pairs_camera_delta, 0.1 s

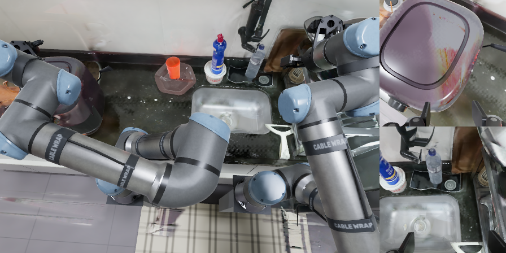R 365 -202 722, 4 -9 100, 100 7 -3, 88. L -466 -135 741, -20 3 98, 87 -45 19, 53. Camera 1005, 0 -41 -91

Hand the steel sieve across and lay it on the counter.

L: position x=+1 y=-3 z=-6 rotation rx=-0.8 ry=-0.6 rz=-0.4 grip=+1
